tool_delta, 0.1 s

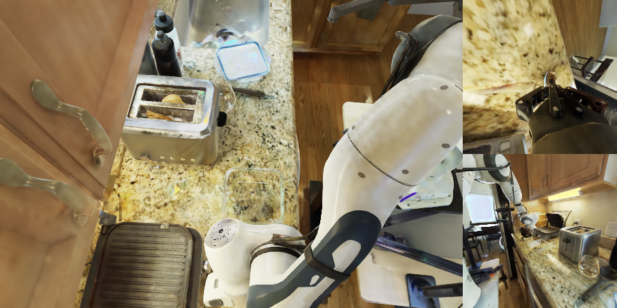R 83 811 -53, 28 82 -50, 61 -55 -57, 0. Camera 828, 0 89 46, 100 0 0

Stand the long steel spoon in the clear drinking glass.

R543477479513507500500
